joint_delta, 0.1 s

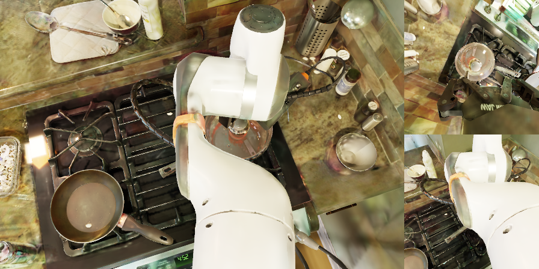R joints -13 -9 -12 -120 -3 111 -55, 461 -216 277, 0 1 -100, -52 85 1, 78. Camera 145 -30 1041, 35 -10 -93, -27 -96 0

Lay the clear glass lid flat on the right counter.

R497508500507500501495501
